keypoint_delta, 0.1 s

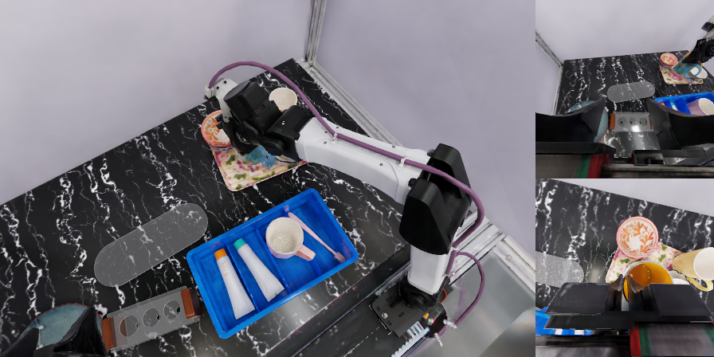R -79 603 382, -54 68 50, 68 0 73, 8. L -309 477 -17, -31 22 93, 93 -12 34, 85. Camera 757, 0 91 42, 100 0 0

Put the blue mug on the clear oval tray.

R488492484500500498487500488 L500500500
